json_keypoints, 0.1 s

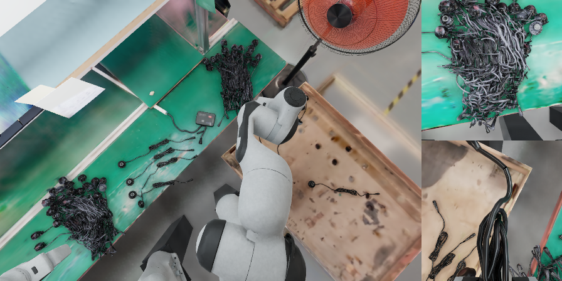R 259 -574 394, 0 0 -100, 85 53 0, 21. L 307 397 453, 4 -3 -100, 0 -100 3, 78. Camera 226 -239 1246, 13 -10 -99, -59 -81 0
{"right": {"points": [259.1, -573.6, 513.7, 241.8, -584.9, 393.7, 276.7, -563.0, 393.7]}, "left": {"points": [302.8, 400.6, 572.8, 307.5, 348.1, 454.4, 307.1, 446.0, 451.5]}}

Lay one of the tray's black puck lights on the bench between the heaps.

{"right": {"points": [251.9, -564.0, 515.4, 238.2, -572.7, 395.4, 264.9, -556.0, 395.3]}, "left": {"points": [302.6, 400.5, 572.6, 307.5, 348.1, 454.2, 307.1, 446.1, 451.3]}}
